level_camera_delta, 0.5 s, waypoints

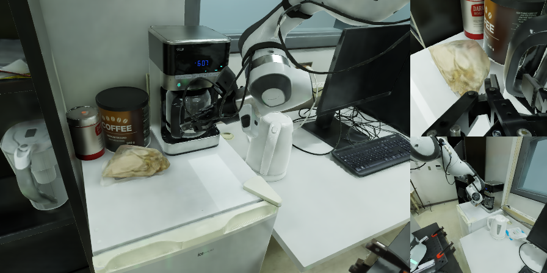R -25 384 661, -83 51 20, 23 0 97, 34. Camera 657, 4 54 84, 100 -7 0

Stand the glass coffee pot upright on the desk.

R466512514503499500499
